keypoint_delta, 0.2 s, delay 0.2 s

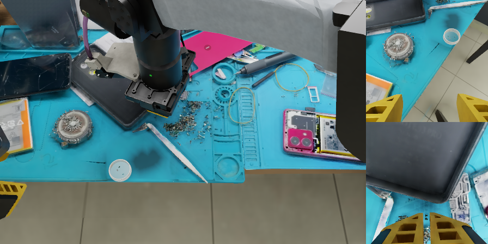R -30 510 293, 1 100 0, 39 0 92, 1. L -220 443 157, 57 71 42, 58 1 -81, 46. Camera 537, 0 89 46, 100 0 0

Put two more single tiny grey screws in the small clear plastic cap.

R473464447489500508497500491 L500500500497500504503500497
